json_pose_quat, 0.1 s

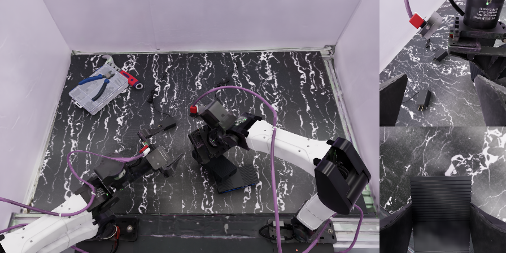R 220 -16 97, 24 42 -88, 61 -77 -20, 65. L 203 92 212, 63 -78 0, -70 -57 -42, 86. Camera -171 13 959, 50 3 -87, 1 -100 -3
{"right": {"position": [0.220, -0.016, 0.097], "rotation": [0.168, -0.923, -0.295, -0.182], "gripper": 0.065}, "left": {"position": [0.203, 0.092, 0.212], "rotation": [0.158, 0.558, -0.436, 0.688], "gripper": 0.086}}

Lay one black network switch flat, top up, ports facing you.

{"right": {"position": [0.221, -0.009, 0.111], "rotation": [0.222, -0.946, -0.215, -0.097], "gripper": 0.024}, "left": {"position": [0.198, 0.090, 0.203], "rotation": [0.164, 0.559, -0.442, 0.682]}}
